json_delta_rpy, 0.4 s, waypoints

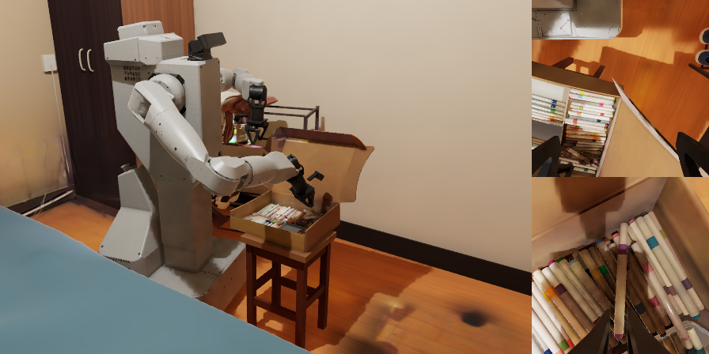R 514 114 95, 33 35 -88, 73 -69 0, 13. L 219 268 301, -3 -4 -100, 0 100 -4, 89. Camera 973 -1649 877, -33 88 -34, 94 35 0

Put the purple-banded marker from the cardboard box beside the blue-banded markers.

{"right": {"position": {"x": 25.7, "y": 22.1, "z": -45.8}, "rotation": {"roll": 0.0, "pitch": -0.1, "yaw": -0.9}, "grip": 0.28}}
